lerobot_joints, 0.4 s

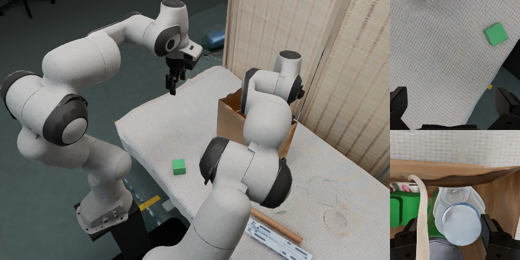R joints 13 36 17 -76 -14 110 -17, 658 45 236, 1 -6 -100, 6 -100 6, 52. L joints 30 -29 -15 -135 -7 106 32, 392 335 379, 0 0 -100, -85 -52 0, 85. Camera -82 -411 1170, 38 51 -77, 80 -60 0
{"right_j1.pos": 12.7, "right_j2.pos": 36.4, "right_j3.pos": 17.3, "right_j4.pos": -76.5, "right_j5.pos": -14.2, "right_j6.pos": 109.9, "right_j7.pos": -16.6, "right_grip.pos": 61, "left_j1.pos": 29.7, "left_j2.pos": -29.3, "left_j3.pos": -14.5, "left_j4.pos": -135.1, "left_j5.pos": -7.0, "left_j6.pos": 106.2, "left_j7.pos": 32.4, "left_grip.pos": 100}

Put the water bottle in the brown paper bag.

{"right_j1.pos": 12.9, "right_j2.pos": 36.0, "right_j3.pos": 17.5, "right_j4.pos": -74.3, "right_j5.pos": -13.6, "right_j6.pos": 107.5, "right_j7.pos": -17.1, "right_grip.pos": 61, "left_j1.pos": 29.7, "left_j2.pos": -29.3, "left_j3.pos": -14.5, "left_j4.pos": -135.1, "left_j5.pos": -7.0, "left_j6.pos": 106.2, "left_j7.pos": 32.4, "left_grip.pos": 100}
